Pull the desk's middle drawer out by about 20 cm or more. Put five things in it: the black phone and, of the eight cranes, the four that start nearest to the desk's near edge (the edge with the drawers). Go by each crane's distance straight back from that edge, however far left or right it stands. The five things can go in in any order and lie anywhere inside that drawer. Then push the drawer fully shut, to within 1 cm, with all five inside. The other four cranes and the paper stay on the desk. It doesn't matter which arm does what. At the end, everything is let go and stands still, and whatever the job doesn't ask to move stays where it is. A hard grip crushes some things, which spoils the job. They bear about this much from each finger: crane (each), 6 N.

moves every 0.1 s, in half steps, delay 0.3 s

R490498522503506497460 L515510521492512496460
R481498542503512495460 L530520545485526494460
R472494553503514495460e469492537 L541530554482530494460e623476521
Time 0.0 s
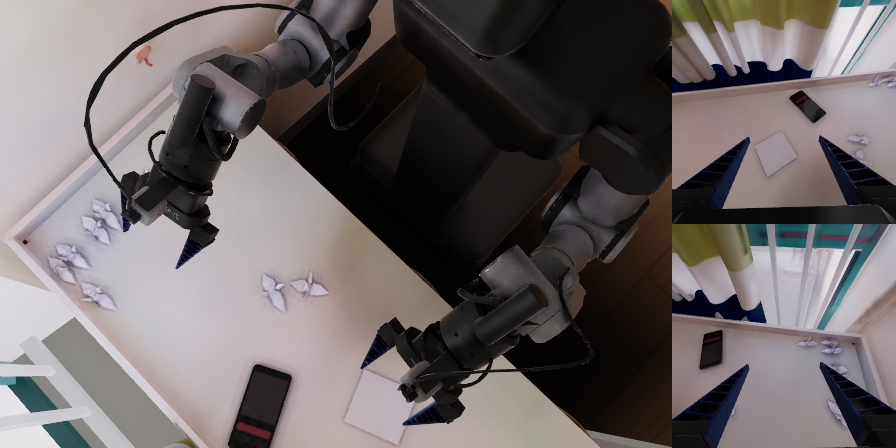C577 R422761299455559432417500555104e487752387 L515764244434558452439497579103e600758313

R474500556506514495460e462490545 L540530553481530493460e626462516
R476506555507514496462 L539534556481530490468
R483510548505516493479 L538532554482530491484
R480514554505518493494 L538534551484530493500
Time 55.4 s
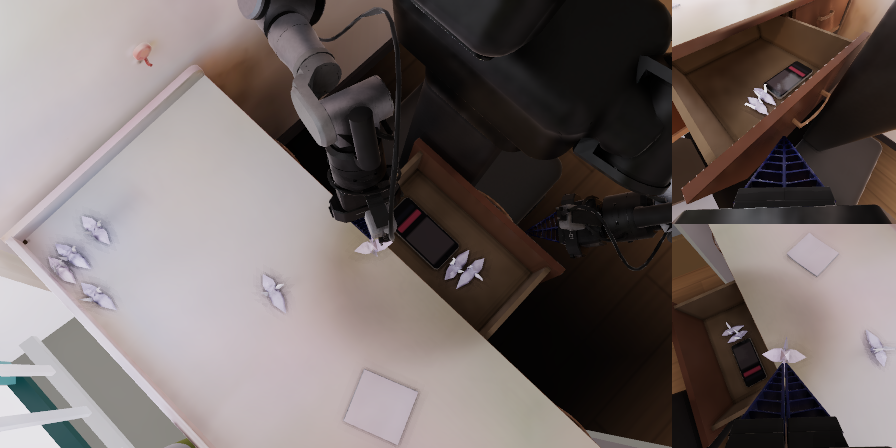C577 R514793311521583449407500463004e473745402 L592826323421561499497499600000e657716315

R545528509500478500500
R556536505500472500500
R548532507502478499500
R545534504500478500500
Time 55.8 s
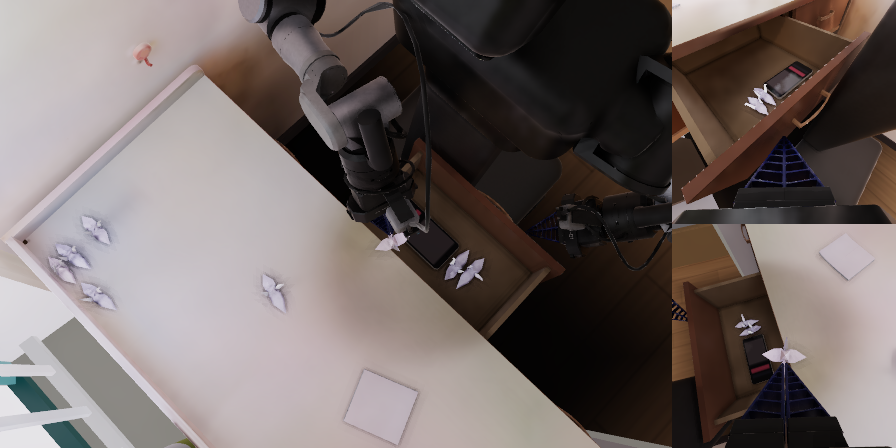C577 R523797314529583452415500447004e474746402 L592826323421561499497499600000e657716315

R551544504500472500500
R545540504502476499500
R537544503500482500500
R544550502499484498500
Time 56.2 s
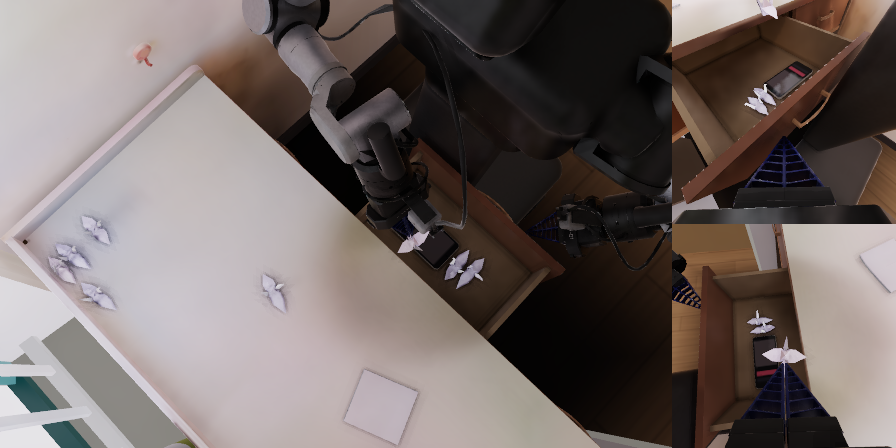C577 R533804315538583458426500433004e476747399 L592826323421561499497499600000e657716315

R542550506500486500500
R538552507500492500500
R539560506
R538560507
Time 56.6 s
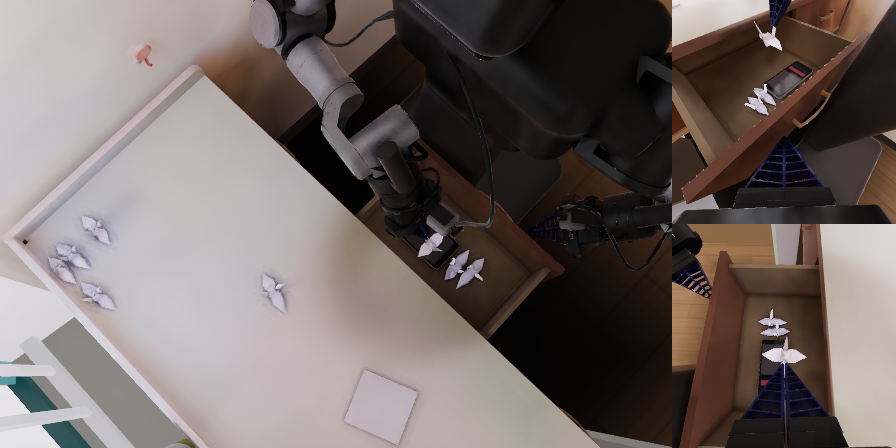C577 R542813315544582464436500423004e479749395 L592826323421561499497499600000e657716315

R524538506
R517532504
R518532503499500498500
R520532504
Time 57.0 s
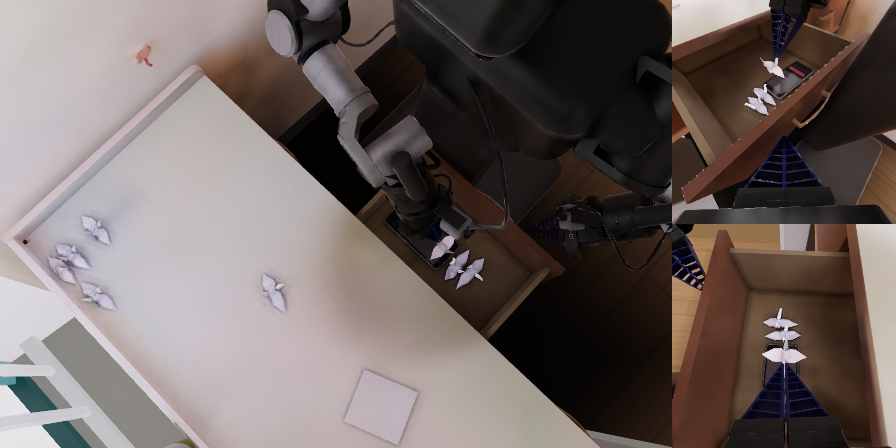C577 R549824316545582465438500422004e485752394 L592826323421561499497499600000e657716315

R514526504
R513520502
R513516502
R511514501
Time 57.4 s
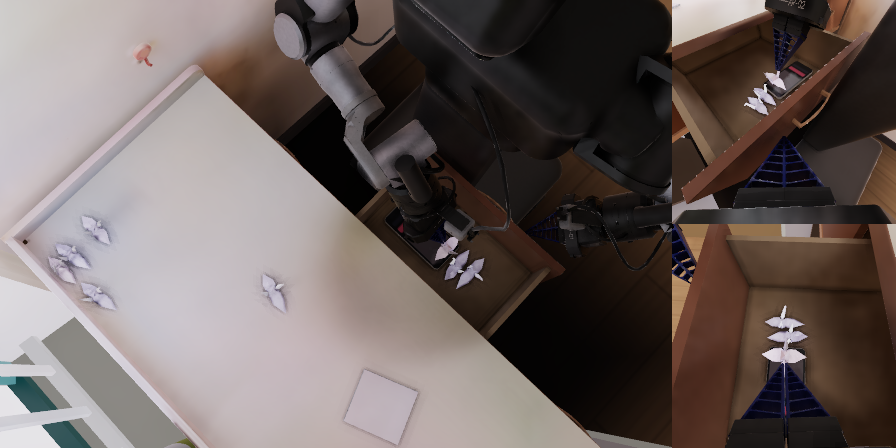C577 R552830316545582464437500422004e488753394 L592826323421561499497499600000e657716315

R510514502
R510514502
R510514502
R506508500
